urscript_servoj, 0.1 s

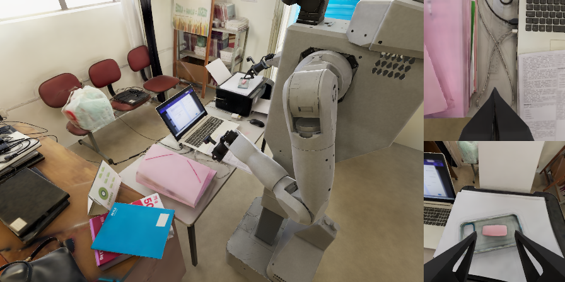R joints 16 -71 -2 87 -61 -27 15, 571 -619 255, 71 13 -69, 17 -99 0, 71. L joints -20 5 -22 -113 41 54 -53, 385 82 81, 45 5 -89, 10 -99 0, 0. Camera -76 785 939, 42 -62 -66, -82 -57 1
servoj([0.2823, -1.2309, -0.0424, 1.5129, -1.0627, -0.4781, 0.2630]) # right
rq_move(54) # right
servoj([-0.3538, 0.0816, -0.3884, -1.9755, 0.7216, 0.9426, -0.9183]) # left
rq_move(255) # left

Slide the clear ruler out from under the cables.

servoj([0.4231, -1.2417, -0.1711, 1.5616, -1.0825, -0.4625, 0.2552]) # right
rq_move(51) # right
servoj([-0.3523, 0.0870, -0.3827, -1.9767, 0.7248, 0.9437, -0.9126]) # left
